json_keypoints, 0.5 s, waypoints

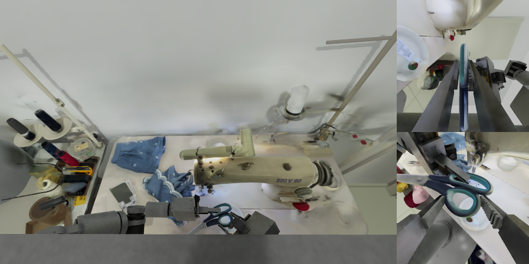R 222 -70 142, 56 49 -66, 67 -75 1, 51. L 258 -37 131, -2 -100 0, -1 0 100, 11. Base. Camera 80 -2 832, 60 4 -80, 1 -100 -4
{"right": {"points": [155.0, -129.6, 221.8, 198.8, -44.0, 141.7, 245.9, -96.6, 142.4]}, "left": {"points": [260.2, 82.6, 131.9, 257.7, -37.4, 146.8, 258.1, -37.3, 116.1]}, "base": [0.0, 0.0, 0.000]}

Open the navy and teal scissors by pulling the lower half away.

{"right": {"points": [152.2, -130.8, 219.8, 210.0, -60.6, 140.1, 229.1, -81.9, 140.3]}, "left": {"points": [246.6, 91.7, 132.2, 268.6, -26.3, 141.9, 268.9, -26.2, 121.9]}}
